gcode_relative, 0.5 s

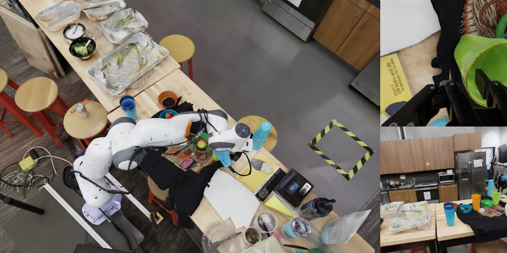R 551 -376 150, 3 11 -99, 29 95 12, 29. Camera 19 -553 1449, 36 29 -89, 64 -77 1

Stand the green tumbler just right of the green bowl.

G91 G1 X0.2 Y-0.3 Z0.5 A0.0 B0.0 C0.0 S29.5
